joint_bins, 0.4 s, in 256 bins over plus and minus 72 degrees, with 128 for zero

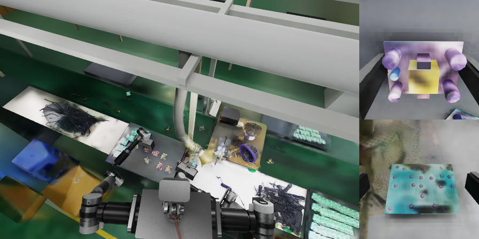R joints 119 -99 -150 -82 -33 99 80, 440 -99 27, 71 -39 -59, -48 -87 0, 74. L joints -119 -82 129 -94 -27 111 -25, 531 286 77, 0 -1 -100, -32 -95 1, 51. Camera -94 -28 1434, 57 3 -82, 5 -100 0

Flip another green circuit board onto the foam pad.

125 128 131 127 124 124 126 126 128 128 128 128 128 128 128 220
